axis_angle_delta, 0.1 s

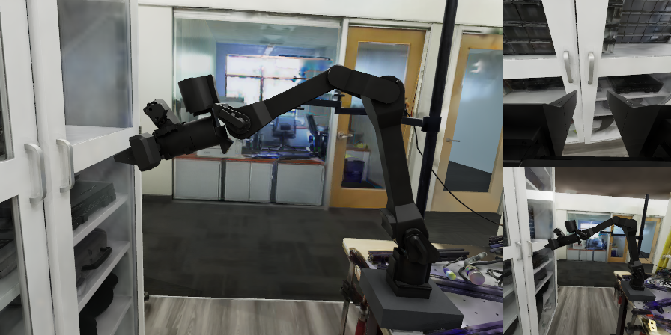R 570 -21 227, 95 -2 -32, -2 -100 0, 45. Camera 296 585 353, 4 -98 -21, -100 -5 5

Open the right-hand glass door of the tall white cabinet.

position: 4.5 -0.4 -1.1; rotation: -0.02 -1.00 -0.09 4.9; gripper: 3.7
